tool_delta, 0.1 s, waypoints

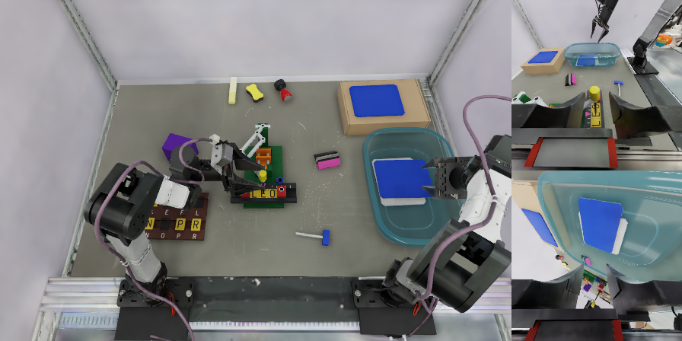R 421 814 431, 0 87 50, 1 50 -87, 49. L -19 802 436, 100 -5 -3, -3 -1 -100, 52. Camera 959, -3 87 49, 100 4 0

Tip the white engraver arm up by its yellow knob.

R499501500500500500499 L503495501502500502499
